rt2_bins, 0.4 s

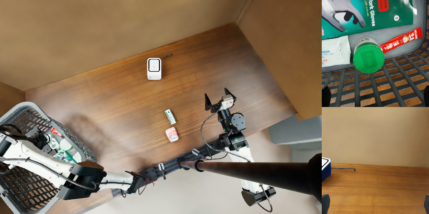R 244 -279 205, 99 -14 2, -14 -98 12, 101. L 291 534 234, 15 15 -98, 93 31 18, 90. Camera 52 100 936, 30 -12 -95, -37 -93 0

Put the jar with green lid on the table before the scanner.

0 128 128 128 128 128 128 0 129 127 87 98 149 141 26
